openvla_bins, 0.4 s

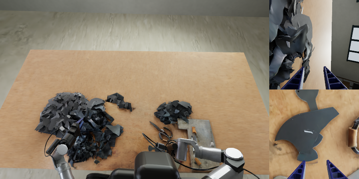R 246 469 1181, -19 39 90, 30 -85 43, 35. L -399 238 1185, 20 -58 79, 9 -79 -60, 33. Camera 1333, 0 -49 -87

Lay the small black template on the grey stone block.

92 118 133 122 124 96 84 128 128 128 128 128 128 84
